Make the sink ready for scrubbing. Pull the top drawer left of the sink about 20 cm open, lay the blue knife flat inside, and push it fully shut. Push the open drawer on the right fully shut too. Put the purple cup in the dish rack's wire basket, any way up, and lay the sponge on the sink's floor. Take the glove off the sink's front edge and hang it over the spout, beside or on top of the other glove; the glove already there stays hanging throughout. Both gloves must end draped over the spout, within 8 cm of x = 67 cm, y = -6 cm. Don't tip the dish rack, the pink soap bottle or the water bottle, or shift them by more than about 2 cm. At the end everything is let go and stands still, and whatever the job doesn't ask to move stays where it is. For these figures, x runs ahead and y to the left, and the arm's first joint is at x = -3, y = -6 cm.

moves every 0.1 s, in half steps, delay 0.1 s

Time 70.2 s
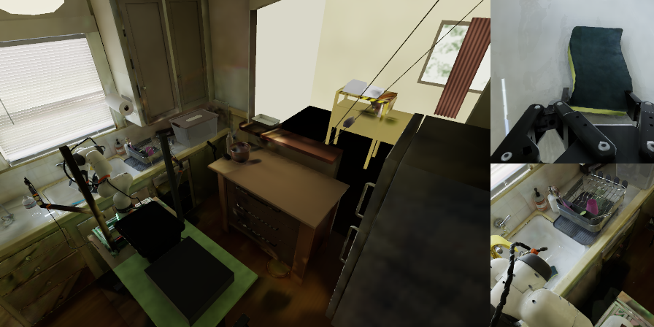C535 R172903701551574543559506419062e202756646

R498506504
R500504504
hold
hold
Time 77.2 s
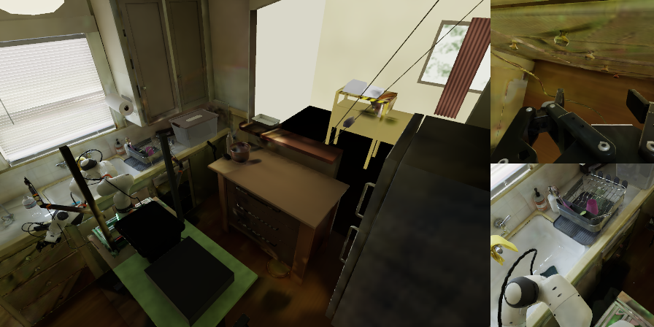C535 R133888529439578483543550576074e193795650

R349516460494552526500
R354534478494536523500e452488385
R361554492493524517500e463494402
R380554498493514513500
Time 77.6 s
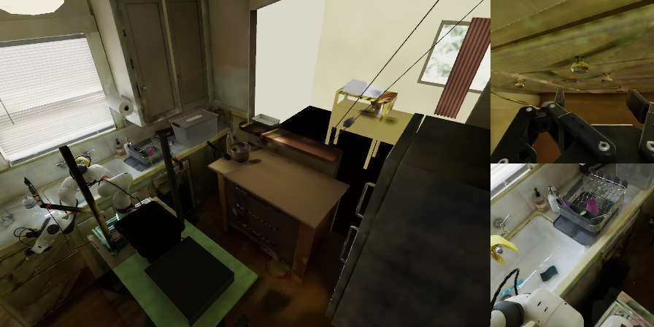C535 R117894524431573497553553567074e185796633

R394538499491508511500
R419510496491504509500e489484457
R443496492491502509500e492480470
R461488491490502507500
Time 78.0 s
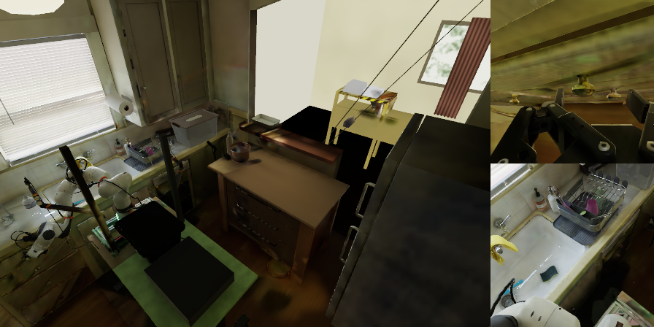C535 R107902525430572498554554565074e182797626

R471480492492502507500
R474476494492502507500
R474476496492502507500
R478480500494502506500
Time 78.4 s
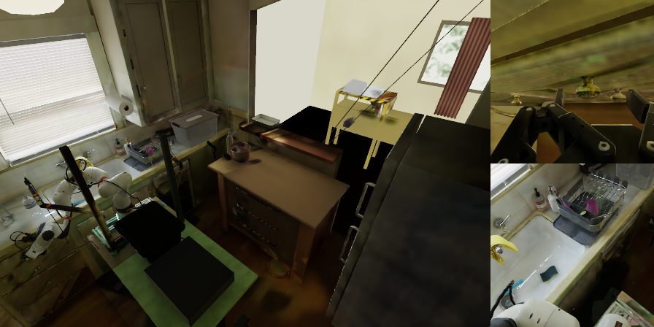C535 R105901524430571497554555564074e182796624

R484486501496500506500
R494492500
hold
hold
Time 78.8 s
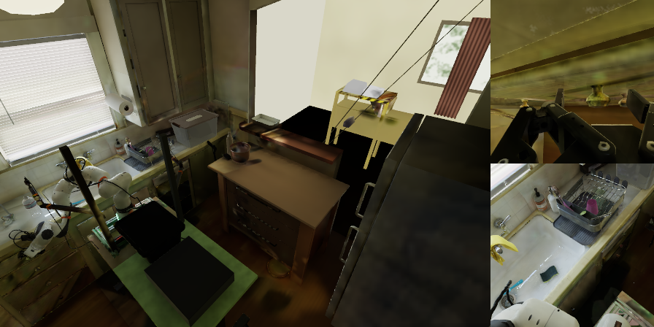C535 R103899524428569497552558563074e182794624

R504504498
R504504500
R504504500
R504502500
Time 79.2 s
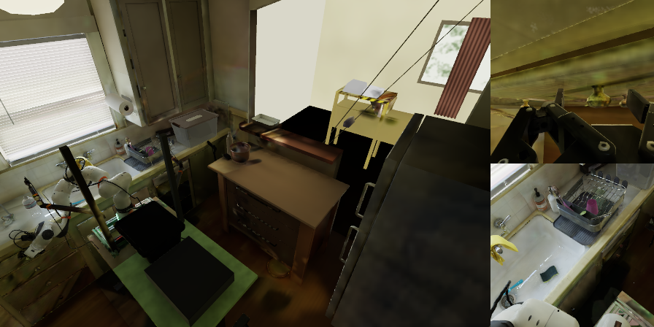C535 R103899524427569496552558563074e182793623

R504502500
R504502500
hold
hold
hold
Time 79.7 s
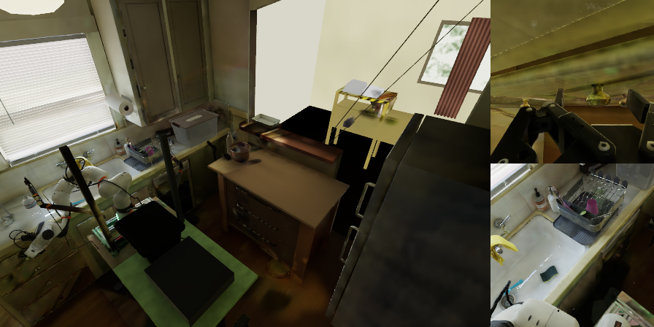C535 R103899524428569496552558563074e182793623

hold
R500502502500502498460
R500500502500502498460
R498500500500502498460
R498498500500502498460
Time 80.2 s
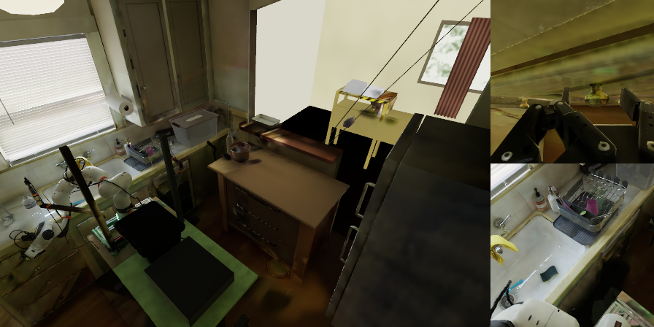C535 R103899524428569496552558563051e182794624

R498498498500500500460
R500498500502500500460
R500500500502500500467
R498498496502500500471
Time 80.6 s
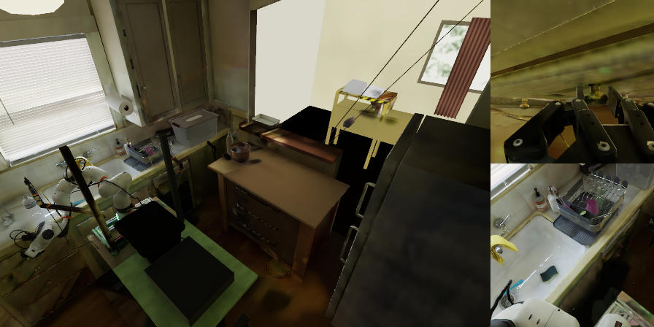C535 R104900524428569496553558562029e182794624

R498498496502500500471
R498498496502500500471
R498498496
R498498496
R498498496
R498498496
R515498483500498498490
R534498468500496496490
R566498439496494494490e494476466
R596498415493492490490e491470453
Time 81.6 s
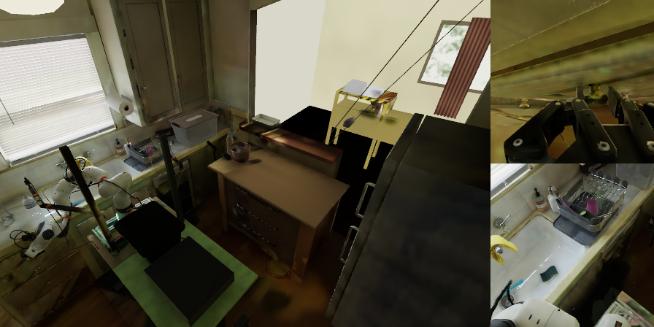C535 R105900523428570496553558562029e182794623

R621498393491488489490
R634498382489488487490
R638498378489486487490
R636498380487486489490e491470428
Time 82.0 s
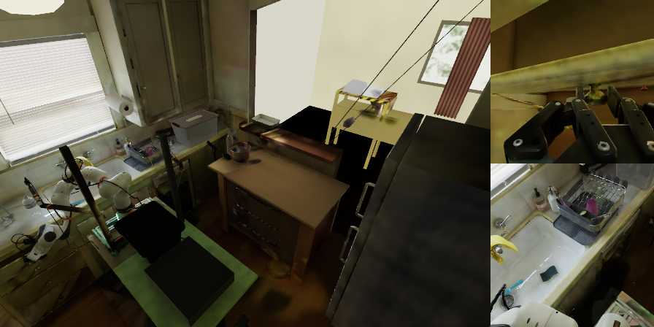C535 R120900511433573491553556563029e181793618

R628498387487488489490e493470426
R623498391487488489490
R604498409489490491490
R585498424491492493490
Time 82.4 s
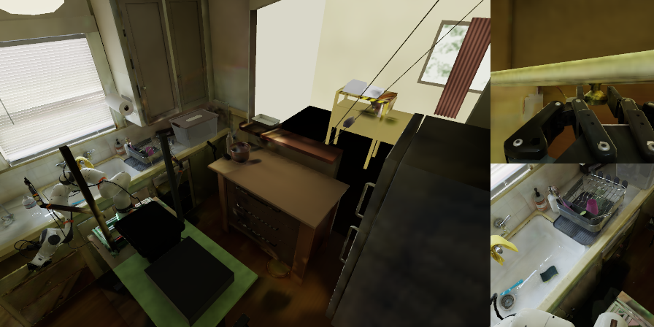C535 R137900496438577484553556563029e180792611

R553498450494496496490e499478456
R528496470e500480468
R509496485
R500496494
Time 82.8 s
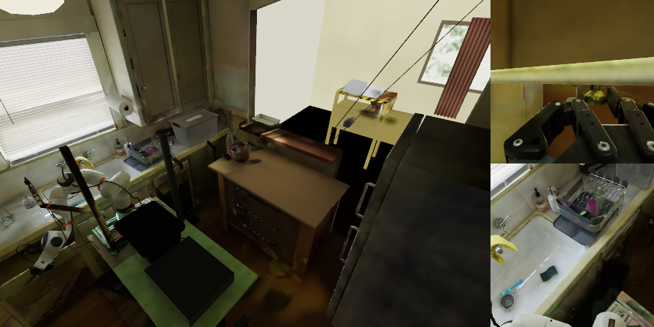C535 R144900490440578481553556564029e180791607

R498496494
R498496494
R498496494
R498496494
R500496494498502502540
R500496496498502502540
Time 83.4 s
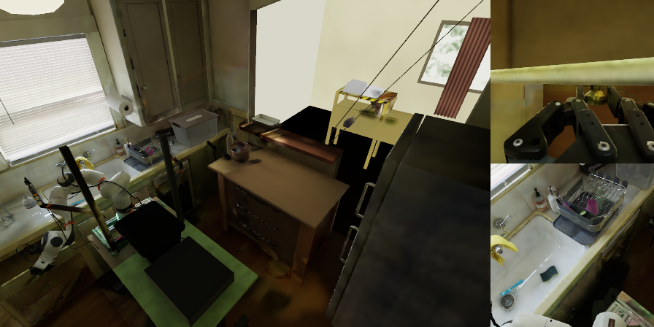C535 R144900490440578481553556564029e180791607

R516482499494500502540
R533470508490496505532
R558450528484496505523
R577432545476494506514
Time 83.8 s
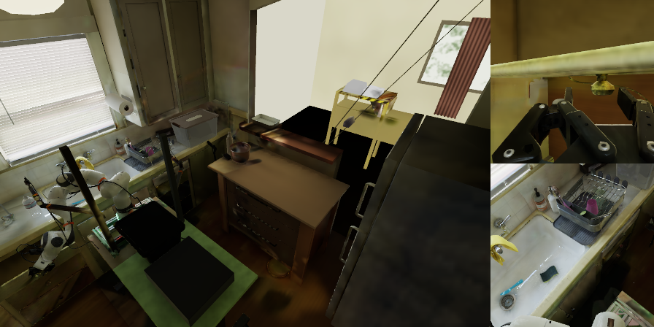C535 R147896487439576478552560560064e180788607

R577420573470498498505
R571414597463502491500e530424642
R557404630454510479500e553424687
R549398653448514474500
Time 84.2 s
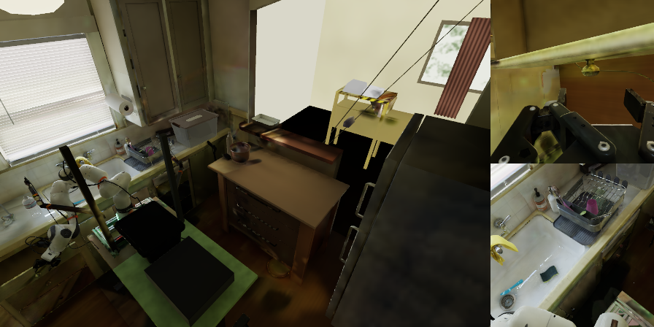C535 R157886495442574466556567548069e184780621

R548390669444518468500
R550386675441520466500
R548386673442522468500
R542386667442524472500
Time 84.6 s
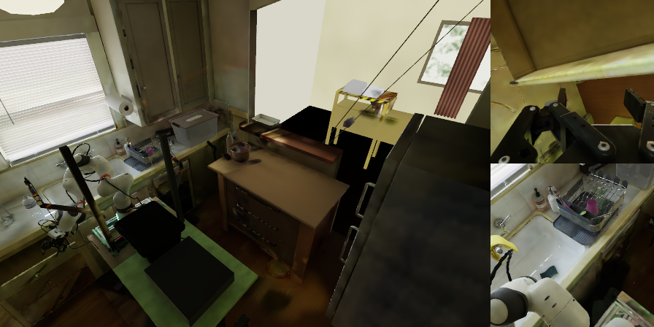C535 R162873518452572450573564522069e199774651

R532392664444526480500
R519394661449528486500
R505400662455530493500e737524624
R493406661462532499500e737524594
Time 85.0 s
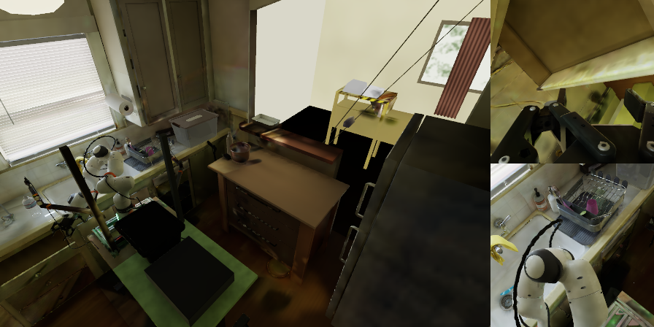C535 R165861543453564439583555495069e227773675

R479414662470534506500
R471420662475534512500
R461428661481534515500e700536522
R453432662487536519500e687544509
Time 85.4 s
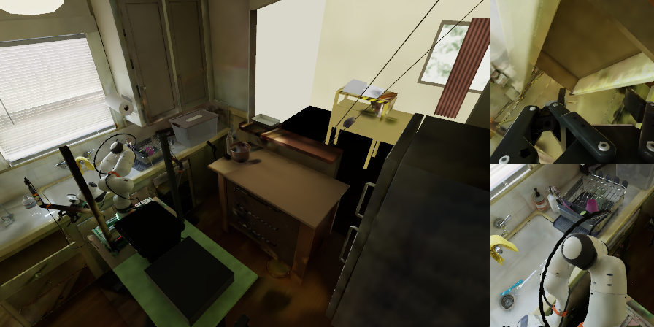C535 R160852569443557441581551471069e256773683

R449436662490536523500
R447434662490536525500
R443436664492538525500
R438440669494538523500
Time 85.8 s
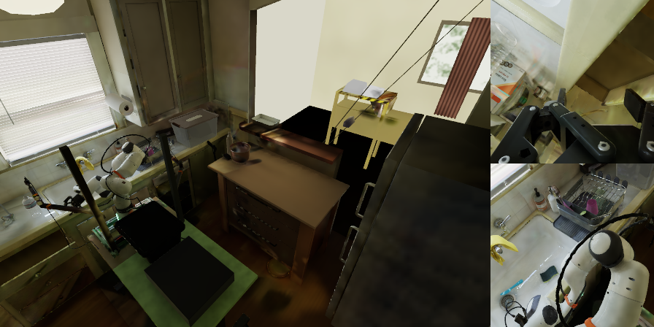C535 R154848594430551451571553453069e275775683

R434450671497538518500
R430456673501540512500e573544487
R426478672508540501500e543522491
R426496672513540491500
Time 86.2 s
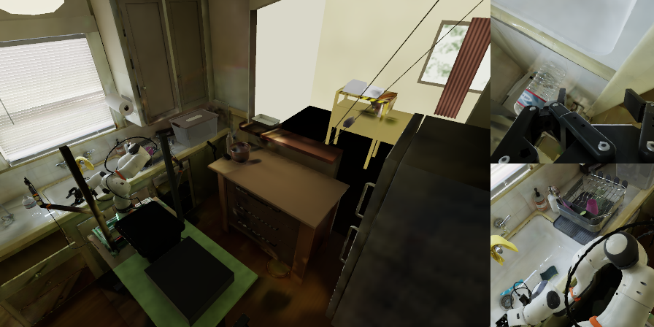C535 R145846619421550466559551438069e284777682

R425528662522540476500
R427550653528538464500
R433574631533532452500
R438586615536528443500
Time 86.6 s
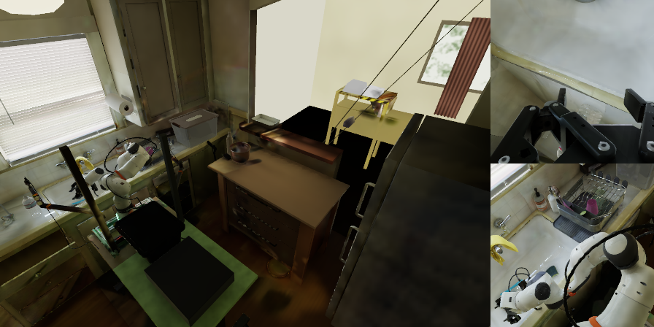C535 R134854641425565486553545428069e278773681

R443594604538524437500
R447598600539520433500
R453604600539520431500
R457608601537520431500
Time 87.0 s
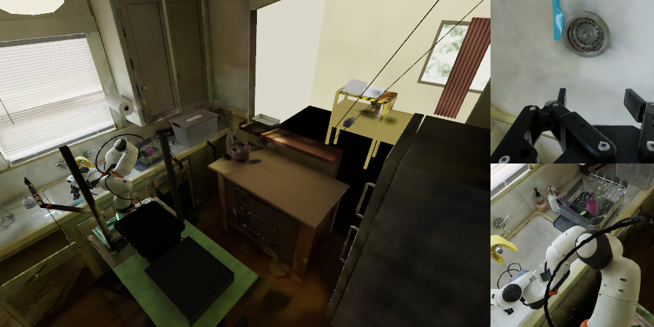C535 R125870653451587506556537426069e255764680

R461612601535520431500
R463618601531520432500
R471618596525516434500
R476620588520514436500e351588458
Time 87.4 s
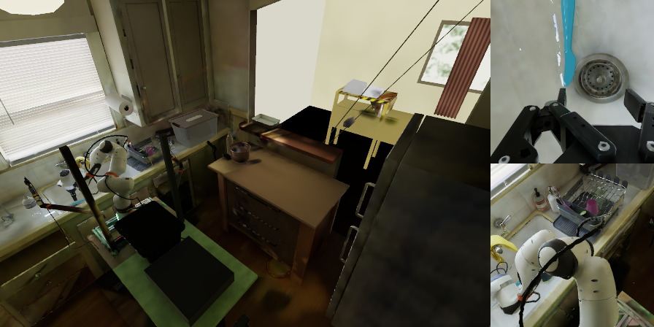C535 R117882667483595527557532424069e230763673

R496620586506508439500e381602468
R516622589496504440500
R532612584488498447500
R543604577485496455500
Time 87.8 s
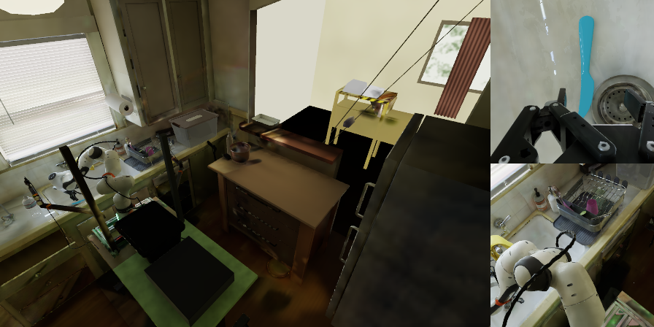C535 R113892678508594533559522422069e214771667

R548598553486496467500
R549590535486496475500
R545576515489496481500
R545562507491494483500
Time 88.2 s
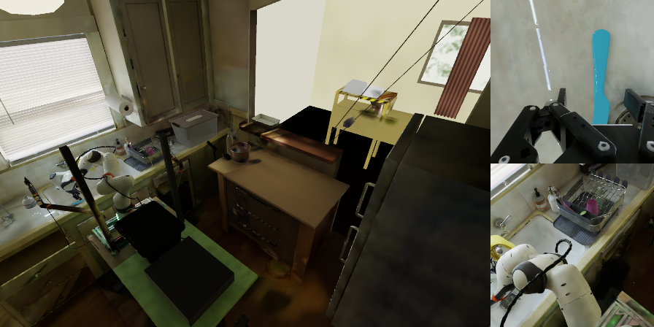C535 R114899685515594530560515421069e210779667

R542550503493494482500
R542544503493494484500
R544542503493494484500
R546542505493494484500
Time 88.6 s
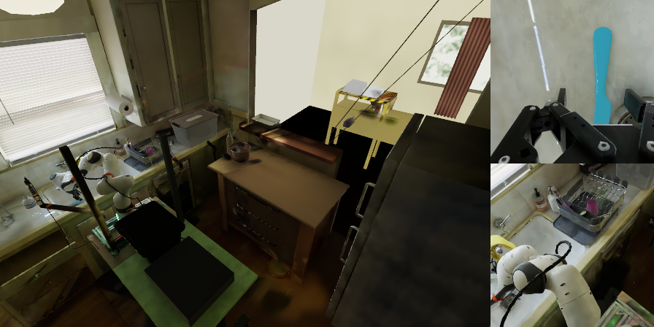C535 R115900685516594529561514422069e210781667

R538540503493496486500
R526530502493498492500
R514516501496498496500
R504502500
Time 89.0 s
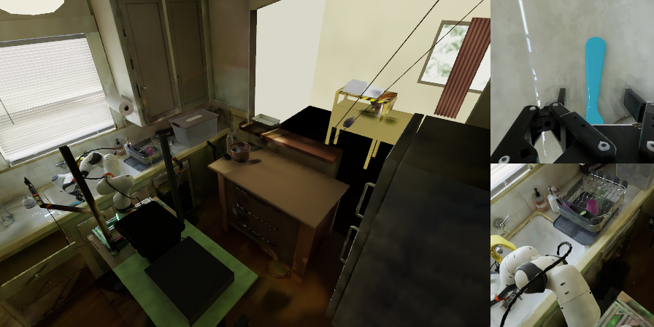C535 R120906685521594527563508423069e210784667

R498492500
R496488498
R496490496
R500492498
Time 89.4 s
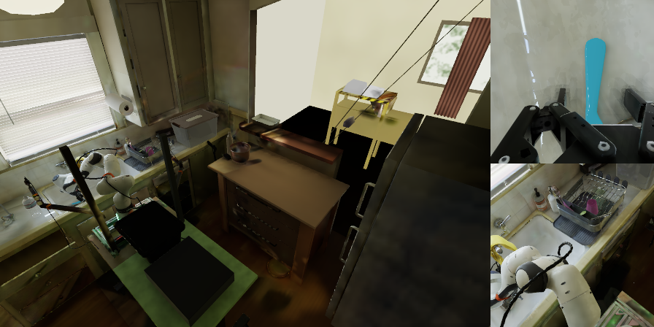C535 R119906685521594526563508423069e210784668

R502494500
R502496502
R504496502
R502496502
R502496502
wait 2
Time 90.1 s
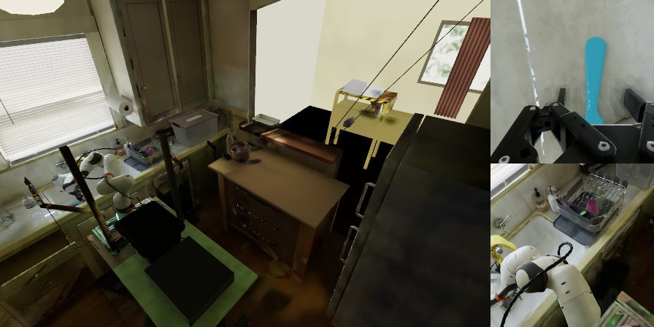C535 R119906685521594527563508423069e210784668

hold
hold
hold
hold
hold
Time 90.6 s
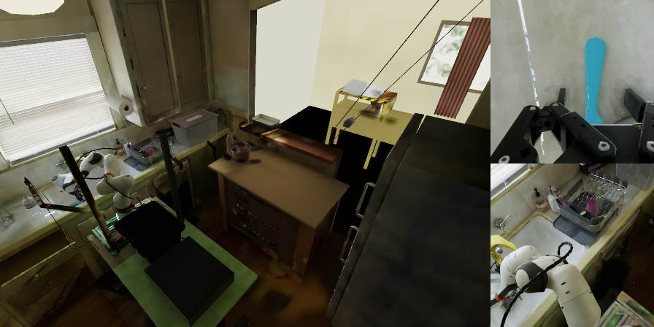C535 R119905685521594527563508423069e210784668

hold
hold
R500502500500502500460
R500502500500502500460
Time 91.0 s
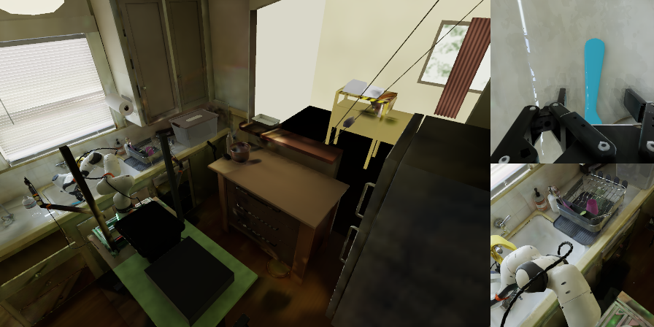C535 R119905685521594527563508423065e210784668

R500502500500502500460
R500502500500502500460
R500502500500500500460
R500502500500500500463
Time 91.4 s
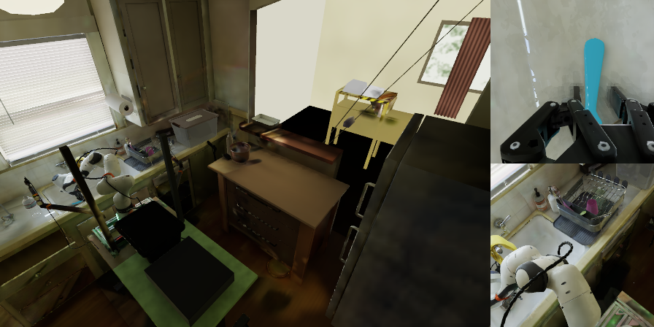C535 R119905685521594527563508423028e210784668

R500502500500500500472
R500502500500500500481
R500502500500500500487
R500504498500500500487
